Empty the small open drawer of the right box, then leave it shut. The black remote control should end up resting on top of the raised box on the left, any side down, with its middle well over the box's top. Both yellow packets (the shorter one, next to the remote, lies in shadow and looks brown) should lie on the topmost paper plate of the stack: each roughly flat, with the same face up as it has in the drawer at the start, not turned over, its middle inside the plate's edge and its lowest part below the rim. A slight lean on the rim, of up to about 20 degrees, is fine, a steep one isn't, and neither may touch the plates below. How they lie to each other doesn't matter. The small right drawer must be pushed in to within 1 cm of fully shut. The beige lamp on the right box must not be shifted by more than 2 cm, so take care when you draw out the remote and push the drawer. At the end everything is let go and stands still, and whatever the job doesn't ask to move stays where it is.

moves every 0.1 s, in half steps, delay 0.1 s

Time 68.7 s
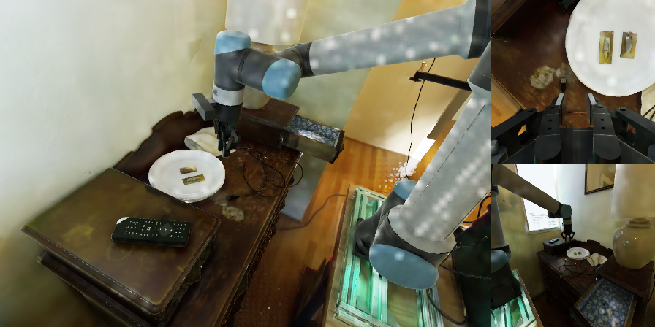C540 R500607388499600500454499589026

R511502494
R503508497
R497508501
R495508502
R492506503
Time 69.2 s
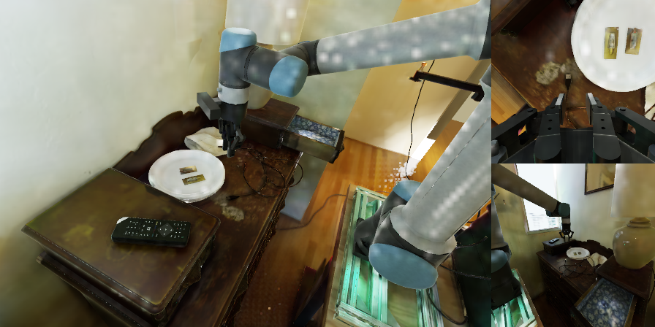C540 R503605387500600500454500589026

R492506503
R495504502
R495500502
R497498501
R498496499
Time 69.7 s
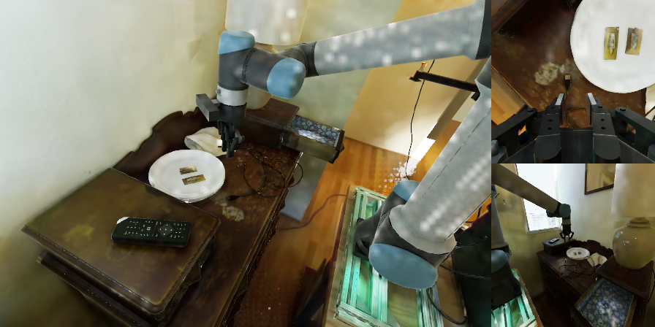C540 R502607387500600500454501589026

R498496499
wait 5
R504500506
R513502522497504501500
R526508549495508502500
R546514582492514503500
R567522616490518505500
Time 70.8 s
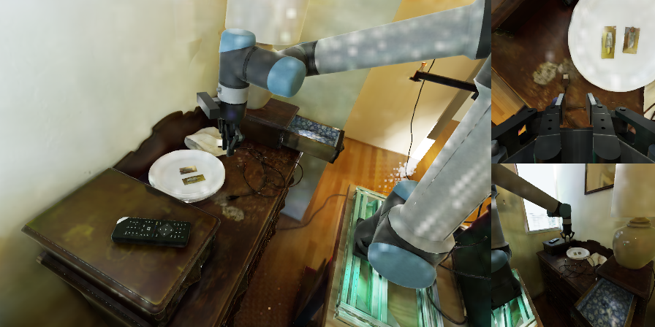C540 R503606390500600499455501589026

R592530645487524506500
R617536669486530509500
R645540686484534513500
R671542696483540517500
R639534650486532514500
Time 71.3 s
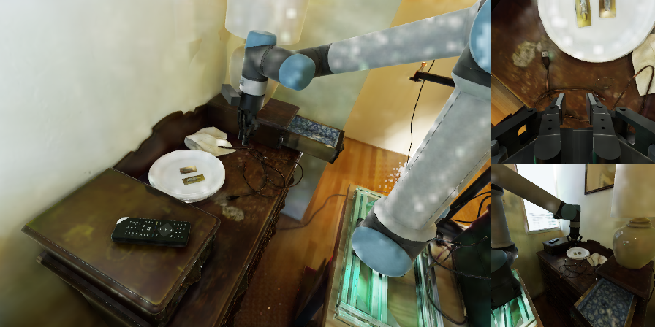C540 R517610412495600493466505594026

R658534651487534517500
R681534649488536519500
R715538655491542524500
R679530620493534519500
R700532615496538522500
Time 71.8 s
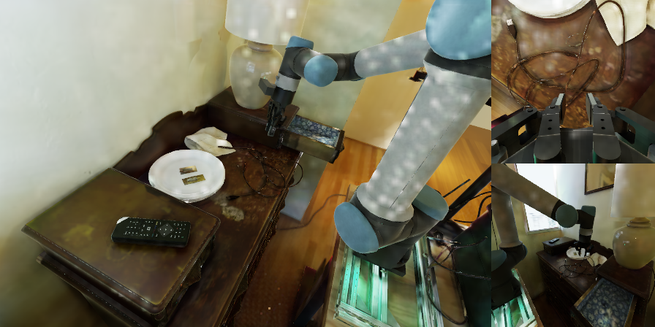C540 R542615436484598488484510598026

R716532607498540523500
R744534602501546526500
R698526576502538522500
R710526566504540523500
R718524552508540524500
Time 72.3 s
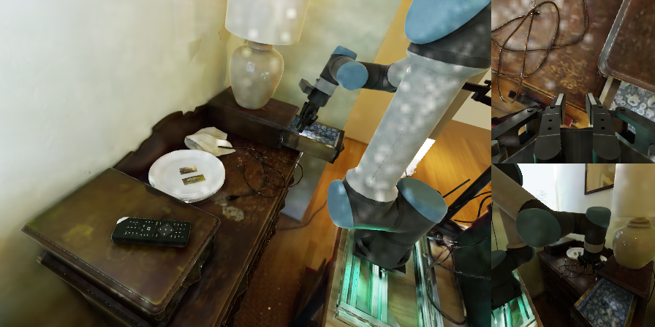C540 R573620453471595492503510599026

R734524543512544524500
R742524529514544525500
R736522516517544522500
R720520503516542519500
R696518492517538517500
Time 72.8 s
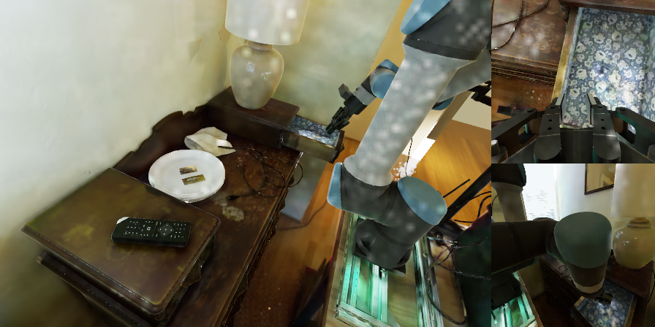C540 R607623459459591505524506597026

R666514487515534512500
R632512484514528509500
R596508485510520506500
R560506489507512505500
R535504492503508503500
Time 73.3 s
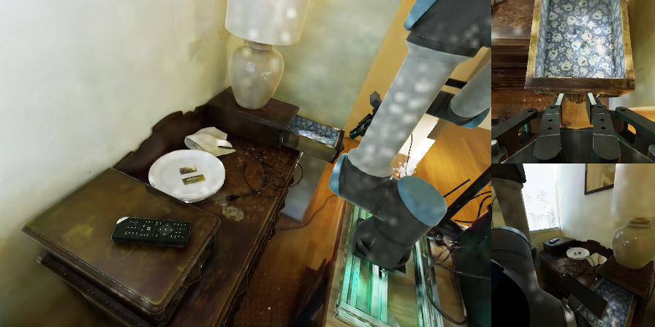C540 R631625458455587518539501592026

R517504494
R508504495
R504504495
R502504494
R501504496
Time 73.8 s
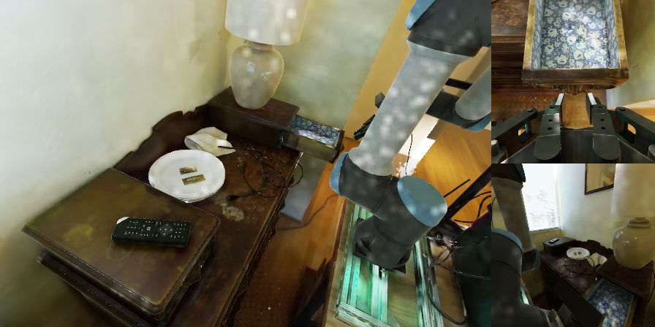C540 R634625458455587521541500591026

R499502497
R499502497
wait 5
R496510505
R492520505
R486532508
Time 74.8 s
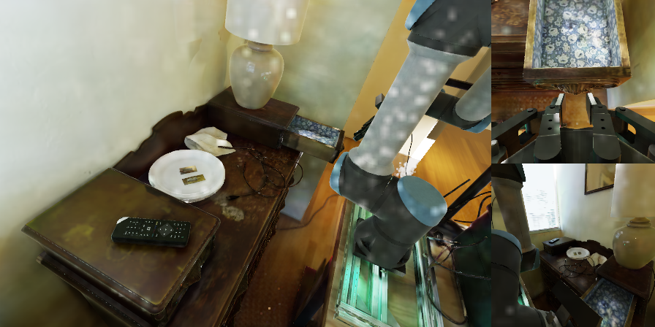C540 R634625457454587521542500591026

R484540509
R482544508
R479546509
R477548508
R480542507
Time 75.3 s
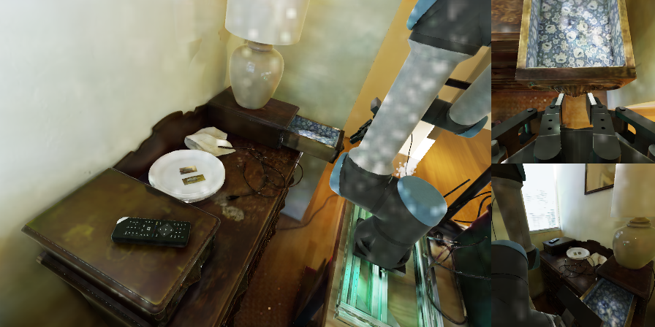C540 R632631459455587521542500591026

R476534508
R470528510
R465518514
R459512517
R454508519
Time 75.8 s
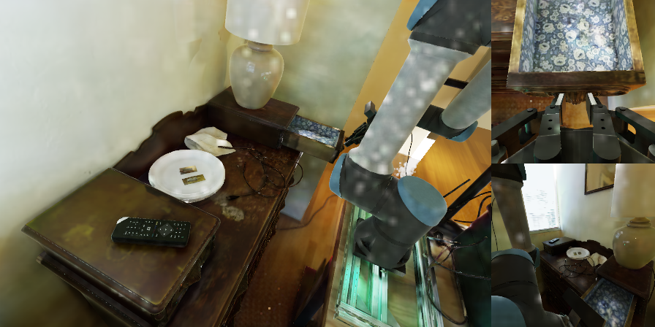C540 R629635460455587521542500591026

R453504521
R452504520
R452502520
R451502522
R461500519
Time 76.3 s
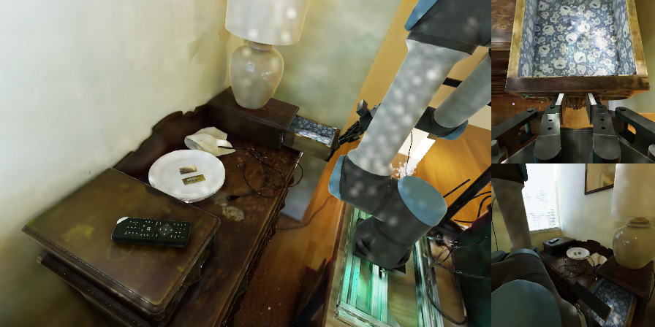C540 R622636463455587521542500591026

R461500519
R460500521
R457500522
R455500523
R453500523
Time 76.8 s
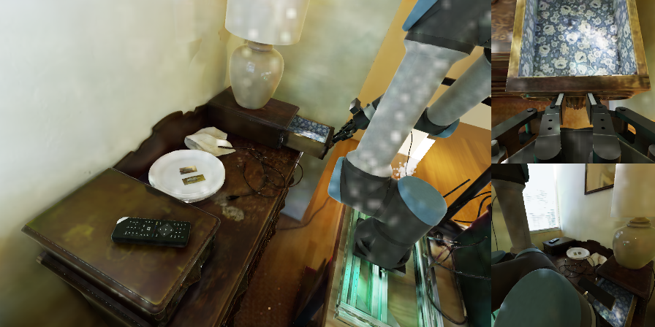C540 R616636465455587521542500591026

R453498523
R452498524
R460498521
R460498521
R460500521
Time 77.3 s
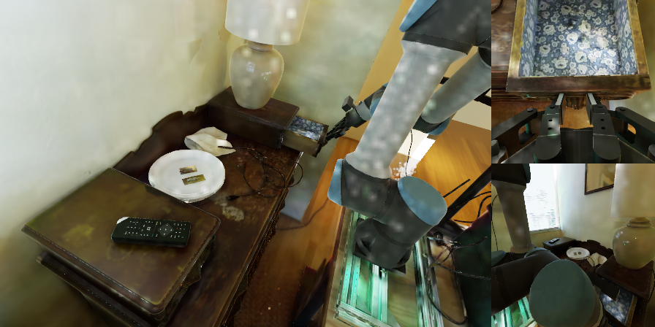C540 R610635468455587521542500591026

R457500522
R455498523
R454498525
R452498524
R452498524
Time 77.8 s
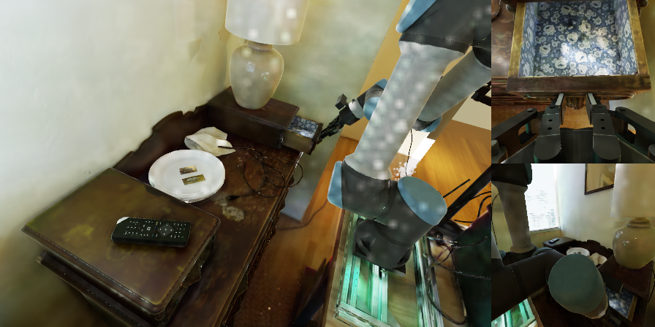C540 R604635471455587520542501591026

R460500521
R460500521
R460500521
R457500522
R455500523
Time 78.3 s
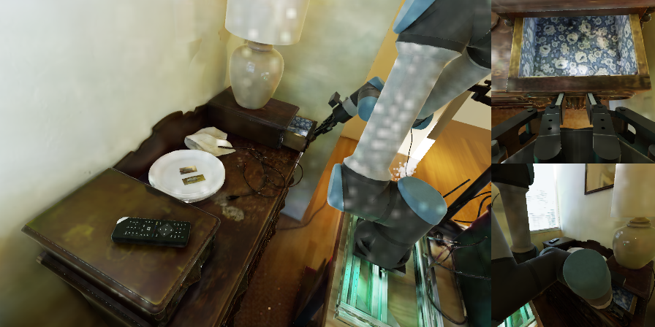C540 R597635474454587521542500591026

R454500525
R454500525
R454498525
R460500521
R460500521
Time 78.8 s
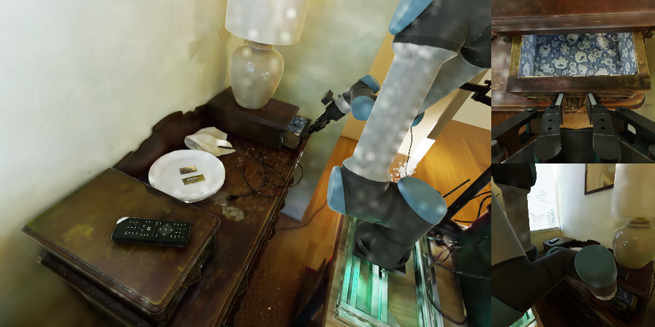C540 R591635477454587520542501591026

R460500521
R457500522
R455498523
R455498523
R452500524
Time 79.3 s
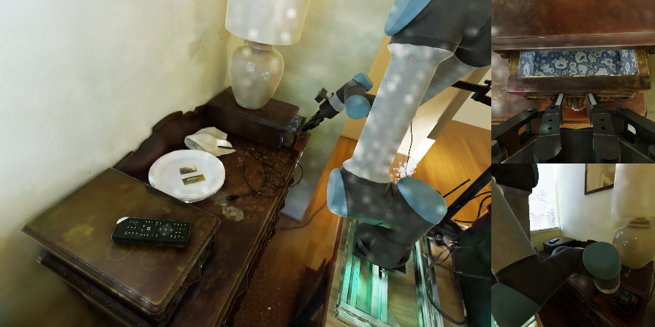C540 R585635479454587521542501591026

R452500524
R460500521
R460500521
R460500521
R468500518
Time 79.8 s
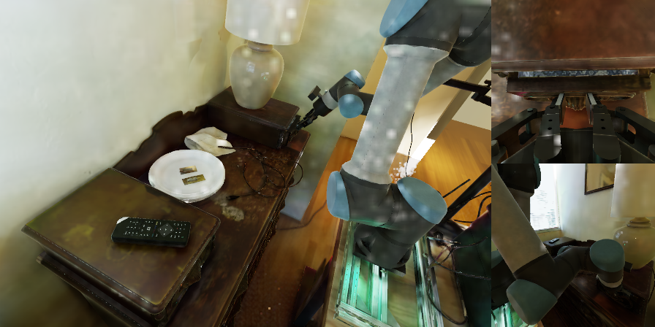C540 R579634482454587520542501591026

R473500515
R478500513
R486500509
R489500506
R501498503
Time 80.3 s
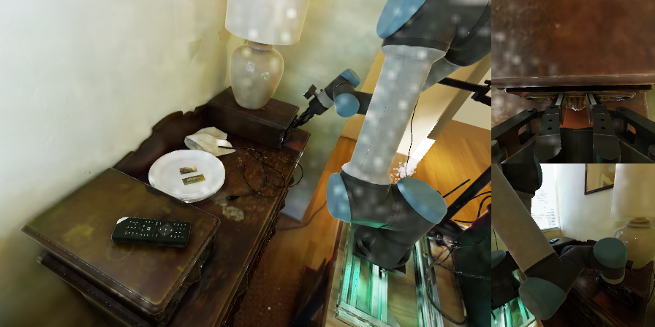C540 R575634484454587520542501591026

R511494498
R528474489500498500540
R543454482500498500540
R559426474500500500540
R572404468500500500540
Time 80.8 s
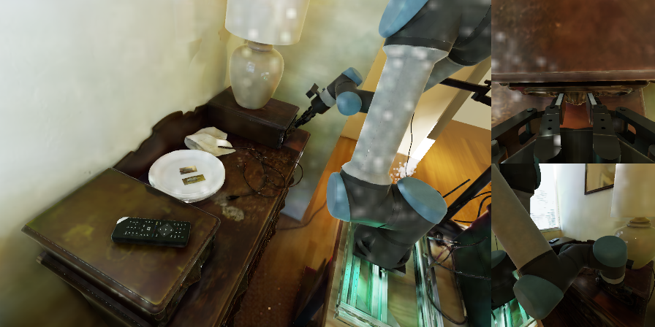C540 R578632483454587520541501591033

R572396468500500500540
R570394467500500500531
R552420475500500500519
R534446485500500500519
R520468493502500501507
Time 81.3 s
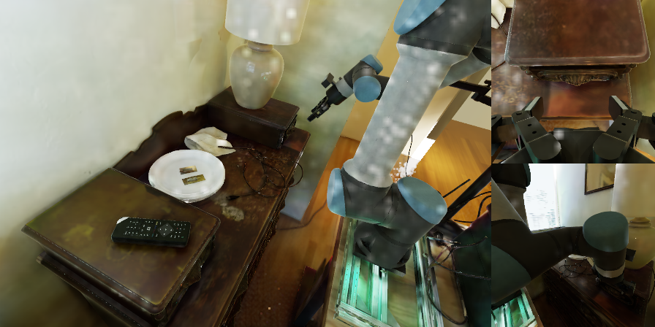C540 R587618478454587520541501591081

R511482500
R506490502
R503494503
R501496503
hold
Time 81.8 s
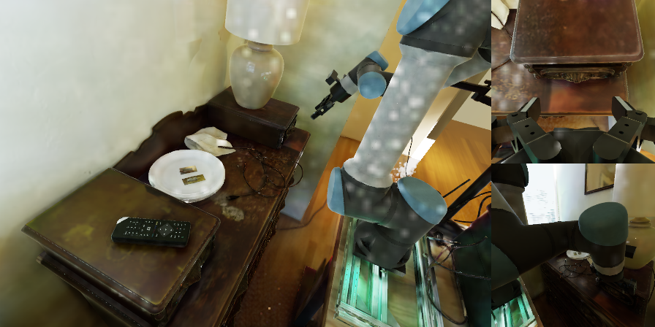C540 R589615477454586520541501591085

hold
hold
hold
hold
hold
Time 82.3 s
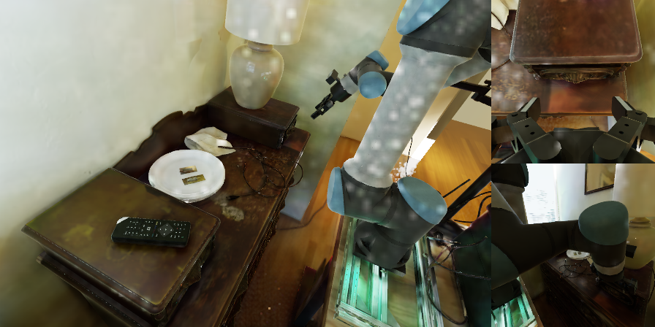C540 R589615478454586521541500591085

hold
hold
hold
hold
hold
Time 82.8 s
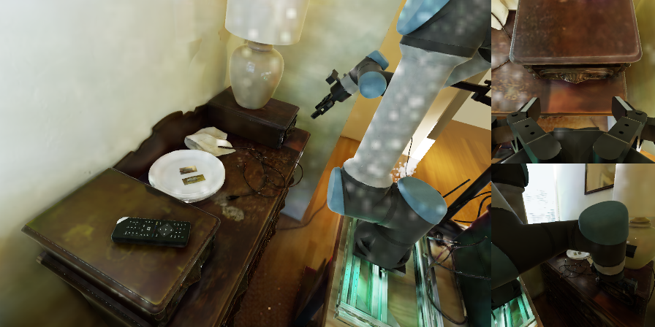C540 R589615478454586521541500591085

hold
hold
hold
hold
hold
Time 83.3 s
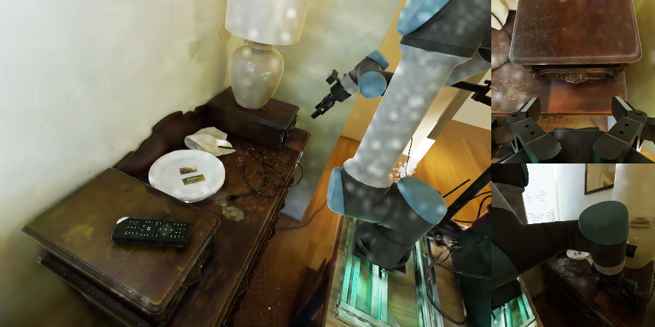C540 R589615478454586521541500591085

done
